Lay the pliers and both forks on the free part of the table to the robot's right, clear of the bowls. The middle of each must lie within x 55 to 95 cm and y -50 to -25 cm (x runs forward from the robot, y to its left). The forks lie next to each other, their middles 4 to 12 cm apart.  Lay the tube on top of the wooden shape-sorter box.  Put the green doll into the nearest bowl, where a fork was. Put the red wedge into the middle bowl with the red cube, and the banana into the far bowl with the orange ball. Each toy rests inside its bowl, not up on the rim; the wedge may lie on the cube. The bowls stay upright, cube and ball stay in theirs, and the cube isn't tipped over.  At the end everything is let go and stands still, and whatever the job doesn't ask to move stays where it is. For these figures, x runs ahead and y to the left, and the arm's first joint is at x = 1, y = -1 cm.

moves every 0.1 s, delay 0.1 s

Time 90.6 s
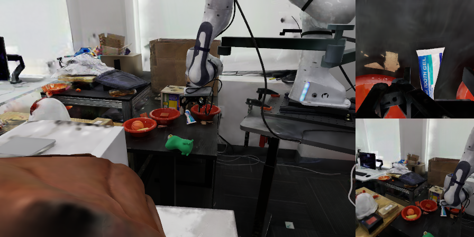C523 R520620550498598517401500490073e562462500

R502498499
R501498499
R500498499
R500498499
R499498499
R496505503504500500495
R493512507508499500495
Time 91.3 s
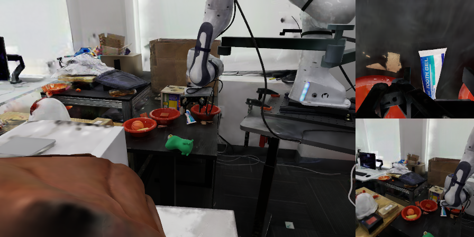C523 R520620550498598518400500490073e562462499

R493516509511499501500
R494520511513499500500
R495522512513499500500
R494522513512499500500
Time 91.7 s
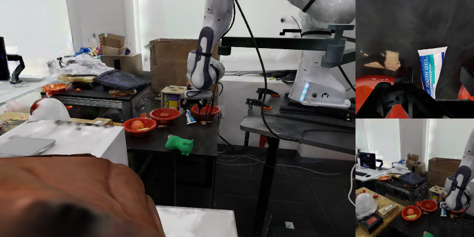C523 R520622550497597524400500490068e560465495

R492521514510498501500
R492520515508499501500
R492522516505499500500
R492524517504499500500
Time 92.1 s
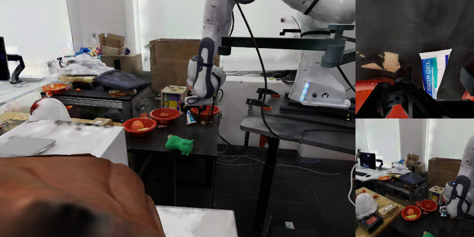C523 R520627552497595531401500490068e558473490

R492526517503499500500
R492527516
R493526515
R493521511
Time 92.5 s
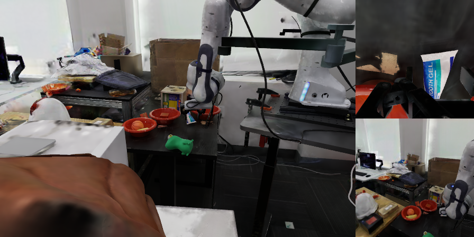C523 R520632555497594533401501489068e556478490

R492519509
R492517507
R492517506
R493515506
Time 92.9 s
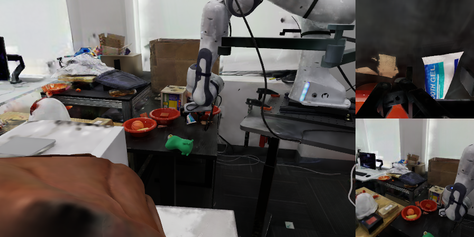C523 R520635556497594533401501489068e556482491

R496510504
R499505502
R499503502
R499503501
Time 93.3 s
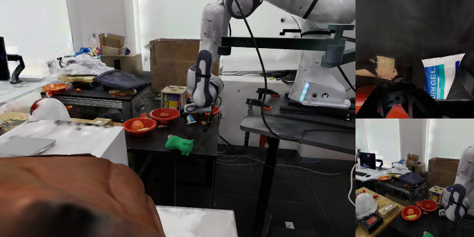C523 R520637557497594533401501489068e555483492

R499503501
R500504501
R500504502
R500503502
R500503502
R500503502
R499503501
R499502501
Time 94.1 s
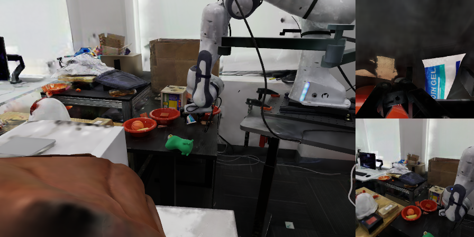C523 R520637557497594534401500489068e555484492

R498502501
R497501501
R497501500
R498500500
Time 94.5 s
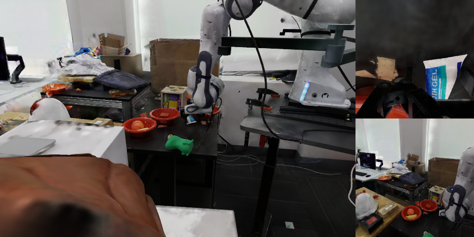C523 R520637557497594534401500489068e555484492

hold
hold
hold
hold
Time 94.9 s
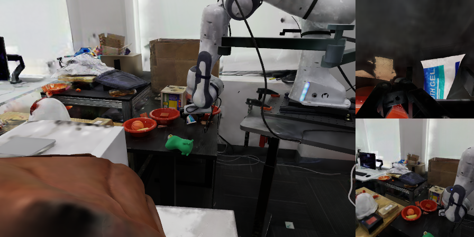C523 R519637557496594534401500489068e555484492

R500500500500500500460
R500500500500500500460
R500500500500500500460
R500500500500500500460
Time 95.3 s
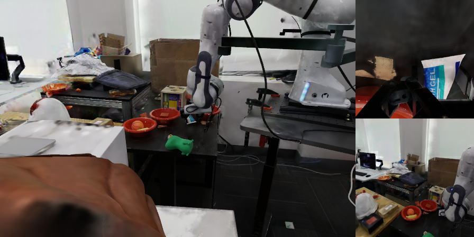C523 R519637557496594534401500489051e555484492

R500500500500500500460
R500500500500500500460
R500500500500500500460
hold
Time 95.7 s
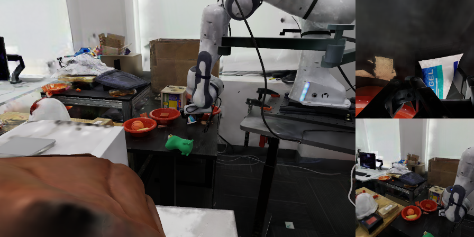C523 R519637557496594534401500489047e555484492

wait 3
R500497494
R499494488
R497494484
R495494480
R495491478
R497489478
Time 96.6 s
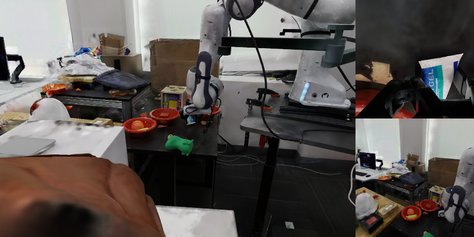C523 R518637554495594534401499488047e555484490

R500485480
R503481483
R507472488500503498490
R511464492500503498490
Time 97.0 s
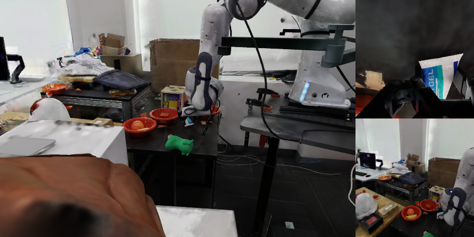C523 R515637549494594534401499486047e556484485

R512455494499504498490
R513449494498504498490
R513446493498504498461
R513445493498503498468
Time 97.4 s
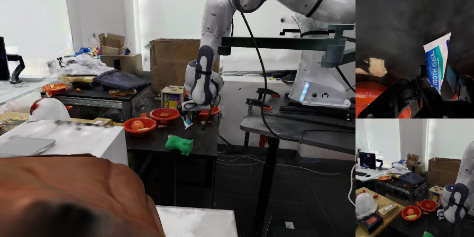C523 R515628549494593536401498486030e557477482

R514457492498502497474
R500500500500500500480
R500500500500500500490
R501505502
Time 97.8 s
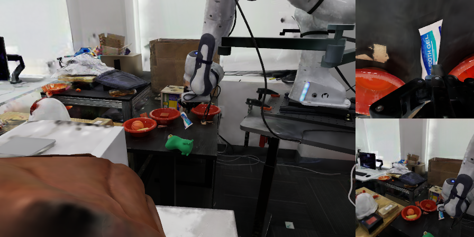C523 R514619548493593535401498488001e560469480

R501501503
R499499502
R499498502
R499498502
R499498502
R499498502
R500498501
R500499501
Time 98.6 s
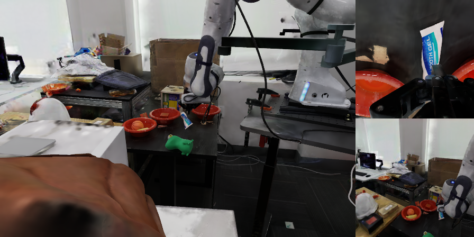C523 R515620549494593536401498487001e559470481

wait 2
R499507506499499504540
R498515512498497507540
R501521514497497508540
R503523516496496508540
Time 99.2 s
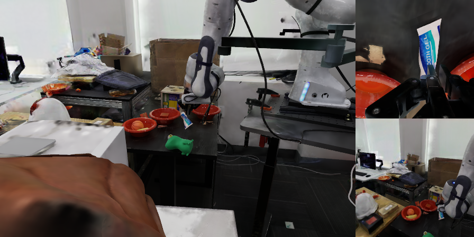C523 R514621550489593535401493487017e559471486

R501521513497497506531
R497520508497497504522
R494520503498497502513
R492520499499497501500
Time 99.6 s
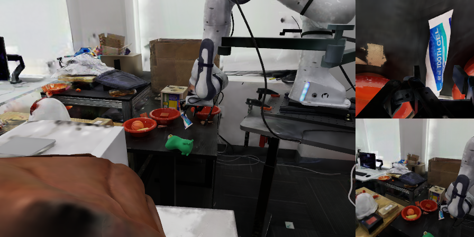C523 R516627556483593532402487486051e558474501

R492523499
R493524501
R494524502
R495518502
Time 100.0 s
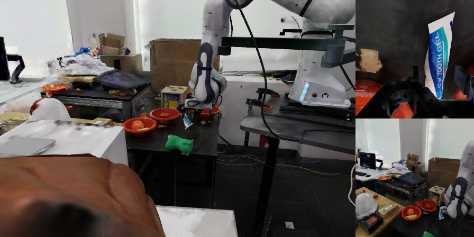C523 R514631556483593532402487485053e557478503

R495516502
R495514501
R495514501
R496513500
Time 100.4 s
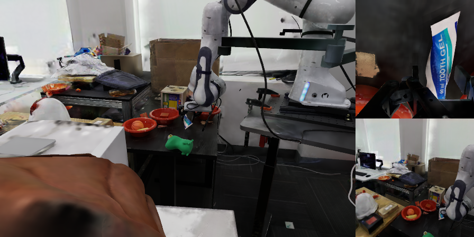C523 R514635558482593532402487485053e556482504

R499508497
R502503495
R502501494
R502500495
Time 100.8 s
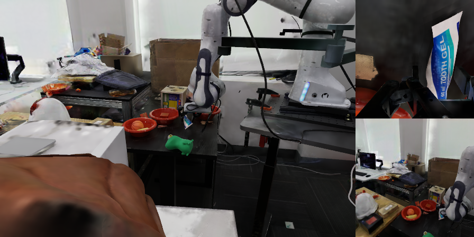C523 R513636558482593532402486485053e556483504

R503501495
R503501495
R503501495
R503501495
R504501496
R503500497
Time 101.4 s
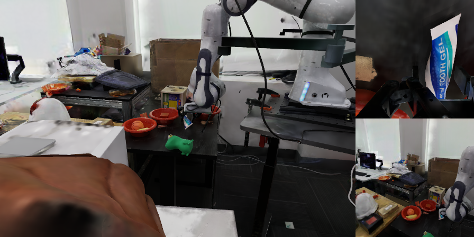C523 R513636557482593532402486484053e556483505

R503499498
hold
hold
hold
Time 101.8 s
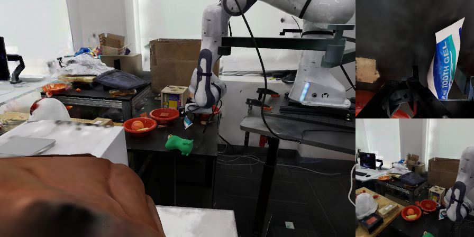C523 R514637557482593532402486483053e556483505

R499498500
R499498500
hold
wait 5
R501501500500500500460
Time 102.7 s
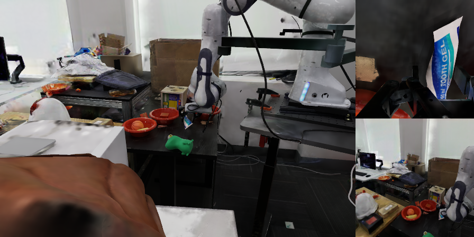C523 R514636557482593532402486483053e556483505

R501501500500500500460
R500500500500500500460
R500500500500500500460
R500500500500500500466
